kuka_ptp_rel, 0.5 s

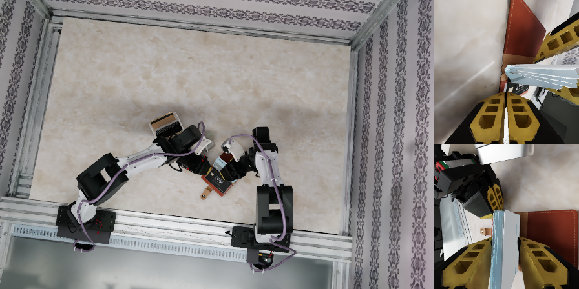R joints 7 99 50 -48 -44 -43, 223 -158 41, -19 67 -72, 67 -45 -59, 34. L joints -46 121 71 -16 40 -34, 214 -93 16, -27 -65 -71, -28 -65 70, 0. Camera 55 -150 1451, 18 2 -98, 11 -99 0

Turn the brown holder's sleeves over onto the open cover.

R: PTP_REL {A1 -0.43, A2 1.19, A3 0.70, A4 -0.99, A5 -0.87, A6 -0.93}
R: GRIP(33.5)
L: PTP_REL {A1 -0.06, A2 -0.07, A3 -0.13, A4 0.10, A5 -0.02, A6 -0.07}
